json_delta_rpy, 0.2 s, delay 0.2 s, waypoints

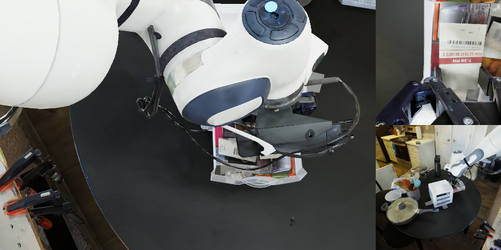R 609 -102 144, 14 -7 -99, -89 43 -16, 50. Camera 344 -279 916, 16 30 -94, 88 -48 0

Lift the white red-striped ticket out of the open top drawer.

{"arm": {"position": {"x": -0.1, "y": 0.7, "z": 32.3}, "rotation": {"roll": 3.0, "pitch": 5.8, "yaw": -1.3}, "grip": 0.45}}
